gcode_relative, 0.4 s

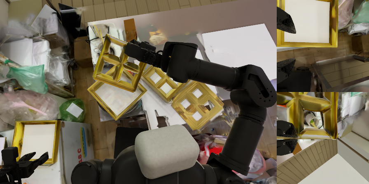R 565 130 396, 61 54 -58, 78 -33 52, 2. L 4 584 205, 37 2 -93, 8 -100 1, 61. Camera 155 69 1102, 23 1 -97, 5 -100 0

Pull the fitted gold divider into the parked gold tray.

T1 G91 G1 X-33.0 Y9.6 Z-54.1 A1.3 B12.0 C-8.8 S0.0
T2 G91 G1 X0.0 Y0.0 Z0.0 A0.0 B0.0 C0.0 S60.7
